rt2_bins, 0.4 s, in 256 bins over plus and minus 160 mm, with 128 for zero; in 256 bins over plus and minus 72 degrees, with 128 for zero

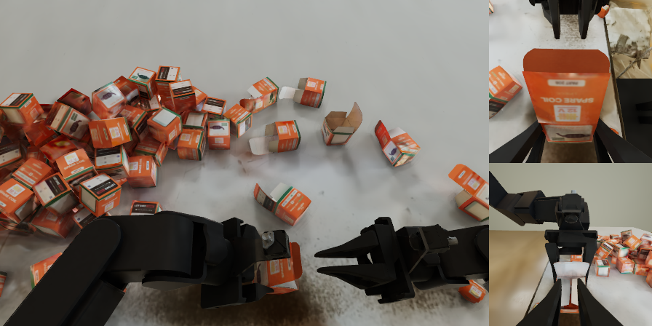R 459 -38 177, -2 100 8, 100 2 2, 16. L 460 38 126, 0 -70 -71, -100 1 0, 47. Camera 361 88 579, 53 -5 -84, -4 -100 4

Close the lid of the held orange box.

0 128 146 150 140 128 128 213 128 128 128 128 128 128 151
